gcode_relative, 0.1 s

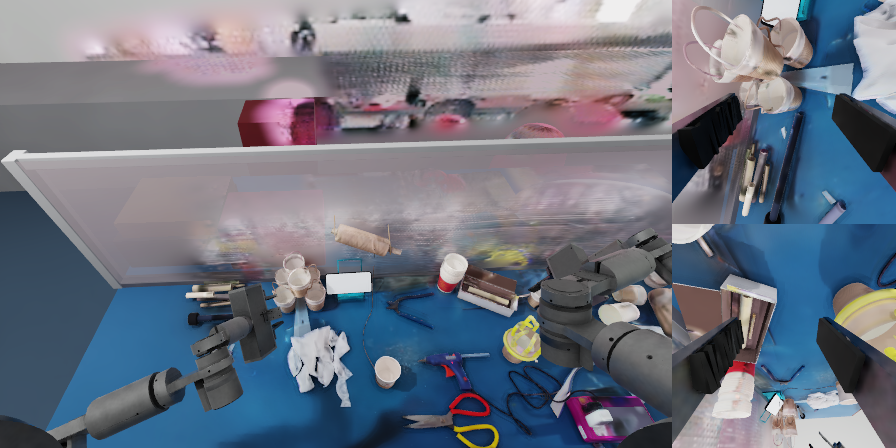R 572 -588 133, 4 38 -92, -99 14 1, 55. L 512 173 171, 65 -23 -73, -76 -27 -59, 68. Base. Camera 59 0 960, 71 1 -71, 0 -100 -1

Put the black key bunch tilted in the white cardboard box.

T1 G91 G1 X-4.3 Y-6.8 Z-7.9 A0.1 B-0.7 C4.7 S55.3
T2 G91 G1 X0.0 Y0.0 Z0.0 A0.0 B0.0 C0.0 S67.1
M100 (base) 0.0 0.0 0.1
